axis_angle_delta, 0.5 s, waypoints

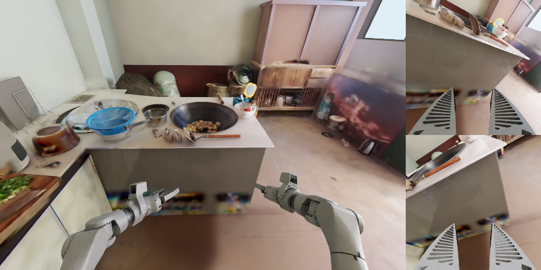R 591 -264 -38, 76 22 -61, -6 -91 -41, 76. L 559 177 -40, 78 -43 -45, -25 -88 41, 80. Base. Camera 47 23 621, 84 0 -55, 0 -100 2

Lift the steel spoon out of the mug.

right position: 7.9 4.9 10.7; rotation: -0.24 -0.81 0.53 11.7; gripper: 5.8
left position: 5.4 -1.7 11.3; rotation: -0.57 -0.77 -0.28 18.2; gripper: 6.1
